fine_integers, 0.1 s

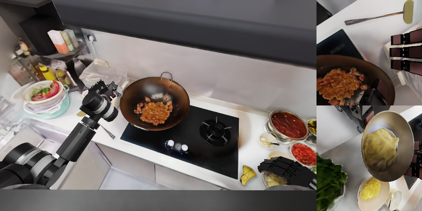R 252 -578 124, 1 89 -45, 95 -15 -28, 82, tips -55 76 163, 18 181 202, 10 204 177, 0 219 145. L 733 261 233, 83 -50 -24, -22 -69 69, 62, tips -23 -98 158, -19 -162 173, -27 -182 148, -26 -201 120. Base. Camera 112 -1 937, 62 0 -79, 0 -100 0
25217,-57818,12411,-17353,-12352,-7764,8243,-5462,7565,16332,1849,18070,20234,989,20384,17669,49,21949,14520,73337,26137,23336,19922,2472,12409,6175,-2280,-9795,15821,-1928,-16183,17329,-2681,-18242,14791,-2605,-20072,11968,0,0,0

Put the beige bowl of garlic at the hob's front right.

26497,-55677,12073,-17025,-12451,-7664,8051,-5467,7603,16261,1891,18034,20198,1050,20346,17630,78,21883,14463,73338,26133,23336,19934,2454,12396,6150,-2255,-9798,15828,-1933,-16174,17321,-2689,-18219,14774,-2617,-20047,11952,0,0,-5
